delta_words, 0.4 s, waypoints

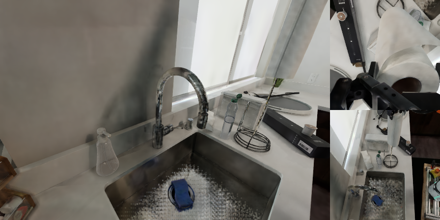R 479 -169 555, 4 98 18, -99 2 11, 86. Camera 434, 2 42 91, 100 -5 0

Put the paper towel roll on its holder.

R down 171 near 4 tipaway 1 tipleft 1 close 41
